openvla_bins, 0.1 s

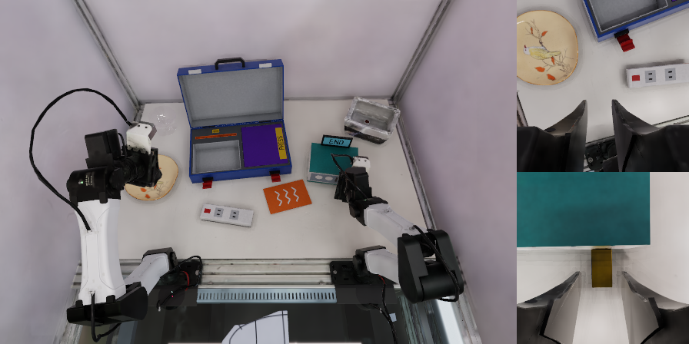R 315 63 1022, 14 -31 94, 99 13 -11, 39. L -289 1 788, 19 -23 95, 97 21 -14, 22. Camera 962, -3 -50 -86

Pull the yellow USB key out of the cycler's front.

128 128 128 128 128 128 120 128 128 128 128 128 128 68
